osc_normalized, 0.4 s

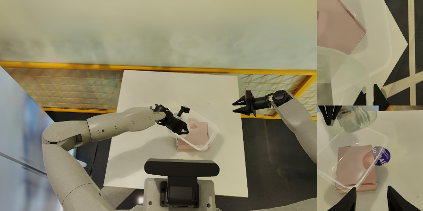R 569 -307 321, 5 85 -53, 100 -7 -1, 34. L 463 -69 240, -14 -66 -74, -59 -55 59, 8. Camera 10 39 1391, 46 3 -89, 3 -100 -2

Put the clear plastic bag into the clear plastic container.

[0.000, 0.000, 0.000, 0.000, 0.000, 0.000, 0.21, 0.072, -0.247, 0.008, 0.004, 0.014, 0.264, 0.97]
